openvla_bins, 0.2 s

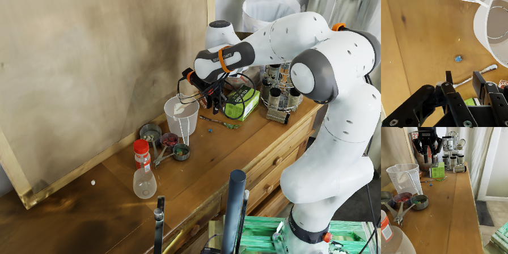R 81 -69 1425, -3 72 69, -59 -57 57, 34. Camera 1091, 0 -71 -71

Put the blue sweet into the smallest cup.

131 134 137 126 129 131 96
